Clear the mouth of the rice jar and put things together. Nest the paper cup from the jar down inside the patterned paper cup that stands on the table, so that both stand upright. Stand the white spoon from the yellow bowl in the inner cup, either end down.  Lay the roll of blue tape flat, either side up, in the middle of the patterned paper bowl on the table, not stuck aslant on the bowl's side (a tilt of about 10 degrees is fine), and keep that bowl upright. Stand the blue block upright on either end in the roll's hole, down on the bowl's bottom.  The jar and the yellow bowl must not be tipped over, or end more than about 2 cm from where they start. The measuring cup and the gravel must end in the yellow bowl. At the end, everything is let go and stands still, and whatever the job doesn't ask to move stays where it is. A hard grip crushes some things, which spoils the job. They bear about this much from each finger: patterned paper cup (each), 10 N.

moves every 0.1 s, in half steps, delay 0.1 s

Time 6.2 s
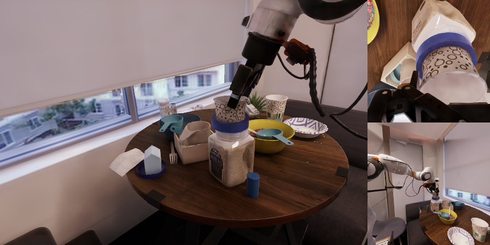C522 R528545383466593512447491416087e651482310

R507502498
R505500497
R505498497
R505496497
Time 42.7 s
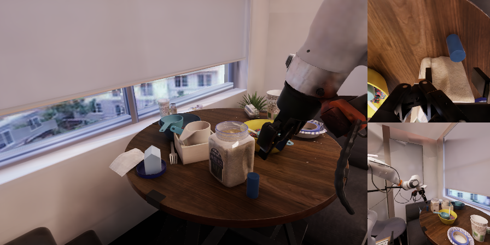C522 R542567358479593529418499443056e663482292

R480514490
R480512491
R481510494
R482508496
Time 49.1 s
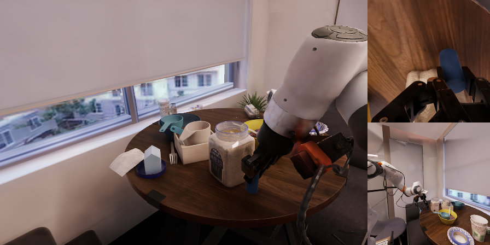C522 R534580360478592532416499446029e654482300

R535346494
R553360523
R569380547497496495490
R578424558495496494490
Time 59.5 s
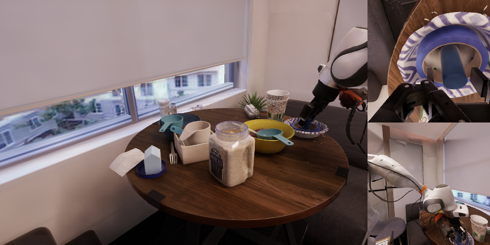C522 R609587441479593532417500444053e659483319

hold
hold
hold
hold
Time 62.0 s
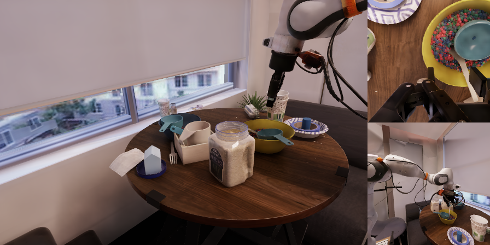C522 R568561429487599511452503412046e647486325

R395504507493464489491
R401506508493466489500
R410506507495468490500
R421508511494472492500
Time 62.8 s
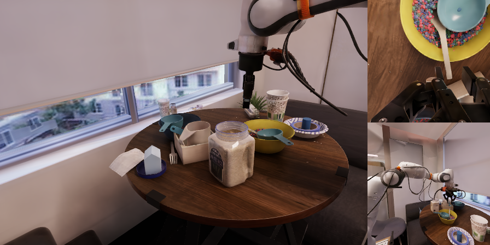C522 R547560427495600503473502404031e632494336

R462508507498484499500
R462510507498484499500
R465510506498486499500
R467510504498486499500
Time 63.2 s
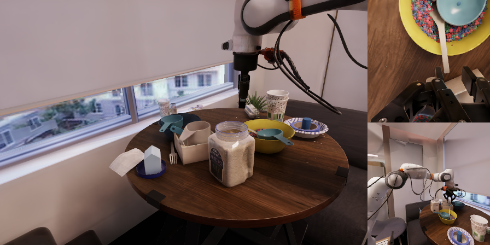C522 R544560427496600502477501403031e629497338

R469510505498486499500
R475510507498488499500
R479510506498490499500
R483510507498492499500
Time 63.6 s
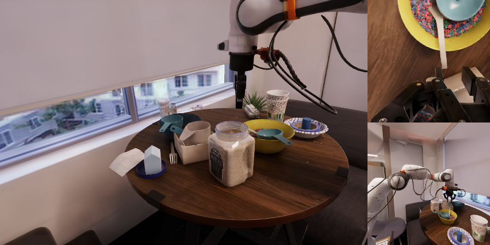C522 R541560427497600501479501402031e626499339

R486510506499492502500
R487510507499492502500
R488512505499492502500
R488510505499494502500
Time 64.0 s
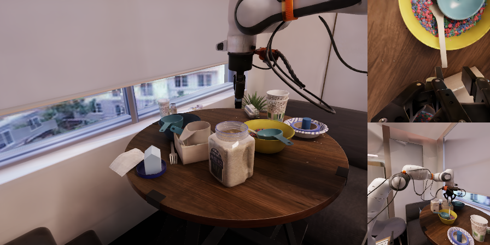C522 R541560427497600501480500402031e626500340

R490508505
R494504505
R497500503
hold
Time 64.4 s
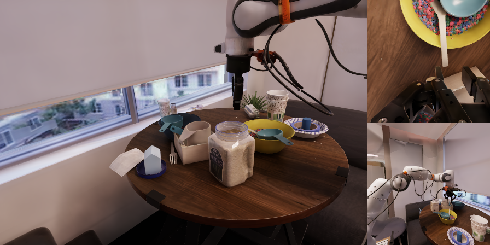C522 R540561427498600501483500401031e625501341

hold
hold
hold
hold
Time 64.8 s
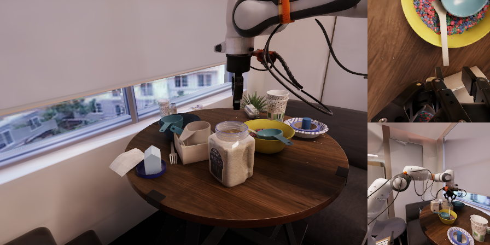C522 R540561428497600501483500402031e625501341

hold
hold
R496520499499494502500
R496538499499488502500
R496560499499486502500
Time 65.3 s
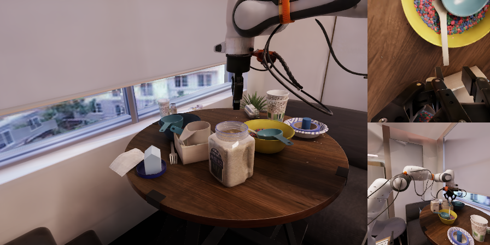C522 R539562428497600501484500401031e625501341

R499576497500488500500
R499576496500492500500
R502568494
R502554494
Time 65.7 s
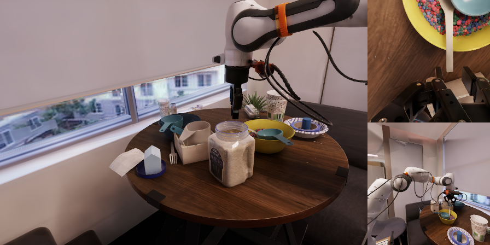C522 R538572428497600501490500401031e625501341

R504542495
R503530497
R503522497
R503514497
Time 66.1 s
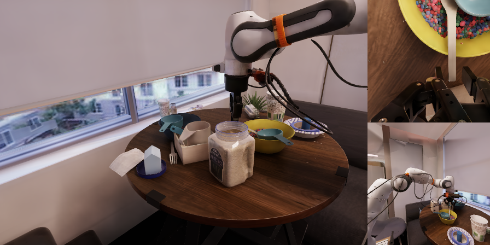C522 R538577428497600500490500400031e624501341

R503510497
R503508497
R503506497
R505506497
R504506499
R505504497500498500469
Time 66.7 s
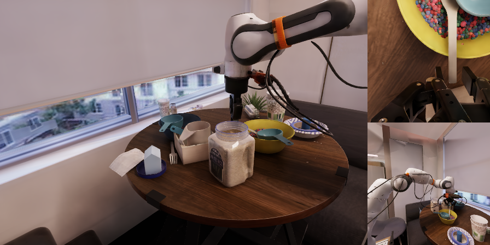C522 R538578428496600501490500400031e624501341

R505502497500500500469
R503498497500500500472
R503496497500500500481
R503496499500500500490
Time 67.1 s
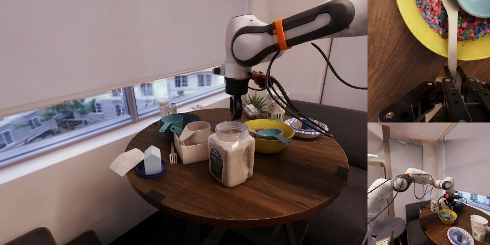C522 R538579428497600501491500400010e624501341

R503496499500500500491
R503496499500500500491
R503498499500500500491
hold
hold
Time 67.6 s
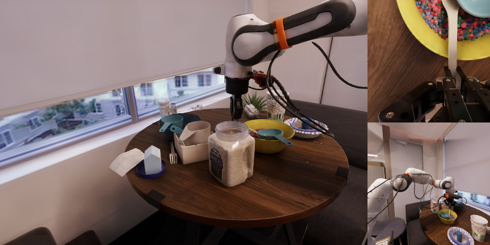C522 R539579428496600501491500400010e625501341

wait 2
R486492504
R472484510
R457472516
R443466520
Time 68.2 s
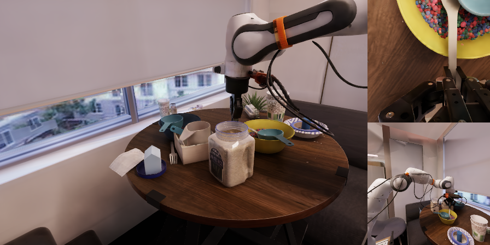C522 R538577428496600501491501400010e624502341

R435458521
R428452523496502499491
R439430521497504510491
R451410516500504519491
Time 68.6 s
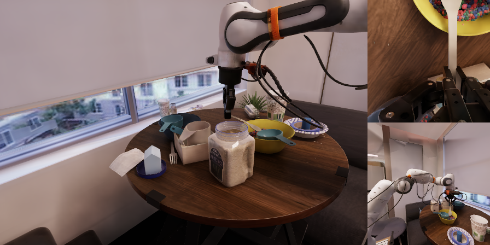C522 R531569430494600502493501400010e622505344

R483396520502512528491
R513386525505518531491
R541402536509526530491
R561426538511532526491
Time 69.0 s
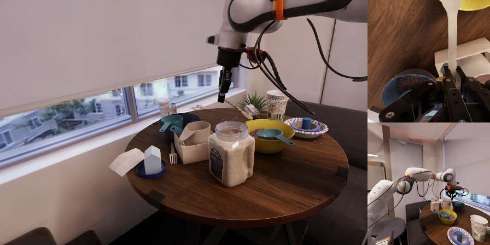C522 R528554435480598505488503401010e623504344

R559458525507530519491
R562472522507532517491
R563476526509536518491
R557478524507532517491
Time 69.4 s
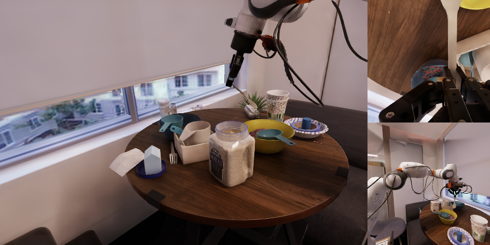C522 R537544442470594515474508404010e632496339

R563474526507534517491
R566470529509536519491
R559474527507532517491
R562472528507532517491
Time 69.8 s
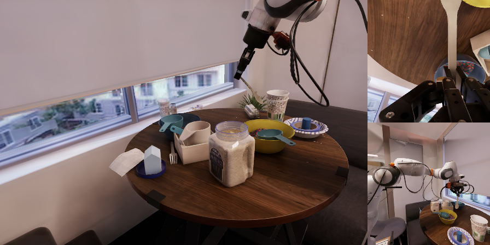C522 R546539449465590526459511410010e639491334

R563470533509534519491
R555472530509532518491
R559472533509532519491
R562470536509534519491
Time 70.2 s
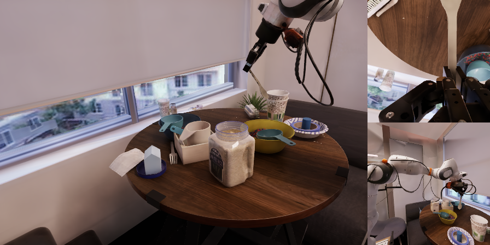C522 R555534455462585537445512418010e644488330

R555474532509530518491
R557474537509532518491
R561474540511534518491
R556478536510532516491
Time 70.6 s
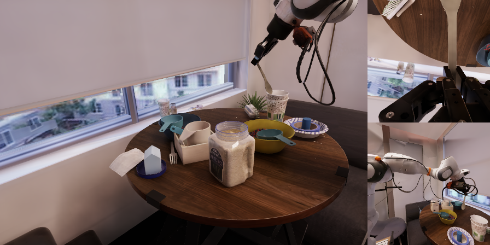C522 R564529461461578548432510428010e648486327

R563482541510532516491
R565484546511534518491
R558488542510530516491
R558492542510530514491
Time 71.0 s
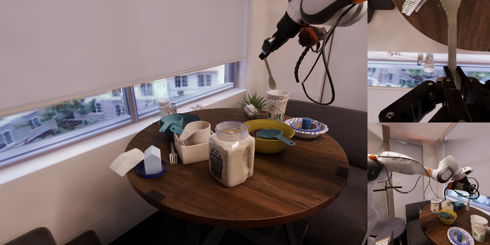C522 R574525468462571559421507440010e651485325

R551496537508528513491
R545496535509526511491
R538498531507522511491
R525498521504514508491
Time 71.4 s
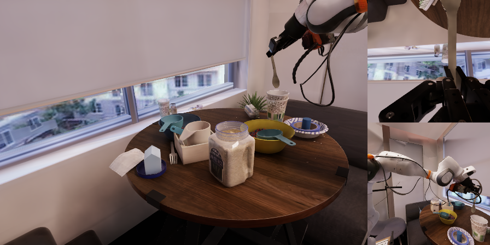C522 R583524474465566567413504451010e653484324

R520498517503512505491
R516498516503512505491
R515498517503512505491
R515498517503510503491
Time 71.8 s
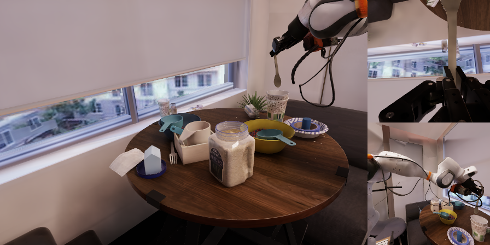C522 R587524476467563570410501456010e653484324

R514498517503510503491
R514498517503510503491
R512498516503510503491
R508500515501508503491
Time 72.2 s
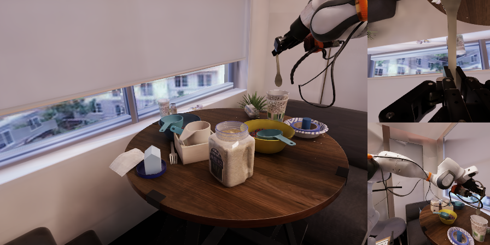C522 R589524478468561573408500460010e654484324

R503500511
R499500510
R498500508
R496500507
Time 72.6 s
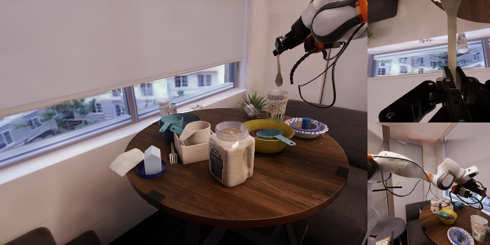C522 R591524478469560574408499462010e654484325

R496500507
R496500507
R496500507
R496500507
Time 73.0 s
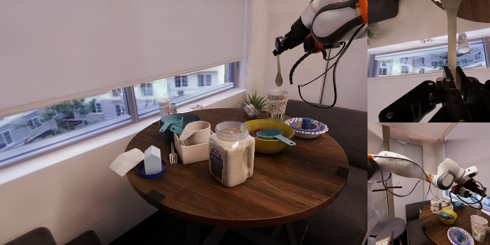C522 R591524478470560574407499463010e654484325

R498500508
R498500508
R496500507
R496500507
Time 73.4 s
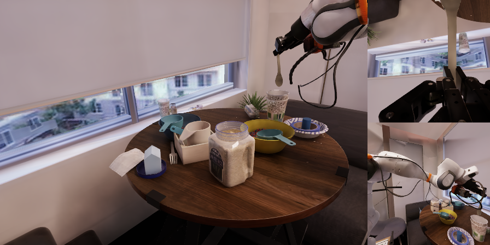C522 R591524479470560574407499463010e654484325

R496500505
R497500503
hold
hold
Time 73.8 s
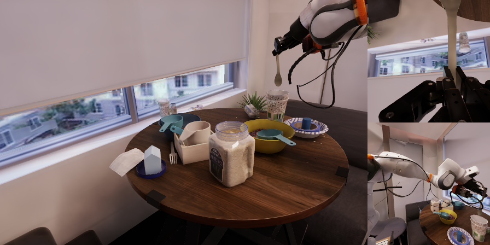C522 R590524480470560574407500463010e653485326

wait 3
R498520499
R497538503
R497566503
R497584501
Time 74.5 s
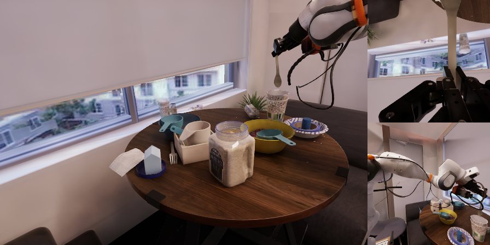C522 R590526480470561574407500463010e652485326

R500596500
R501598498
R503594497
R504588495
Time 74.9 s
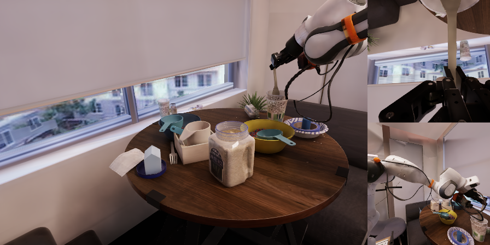C522 R589540481471562573407500463010e650486330

R504572493
R504558493
R504542493
R506534494
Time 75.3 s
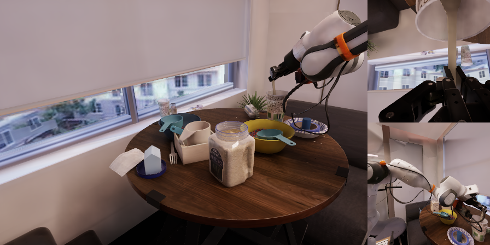C522 R589552481471562573407499464010e648488333

R506524494
R508518494
R508510494
R508504494
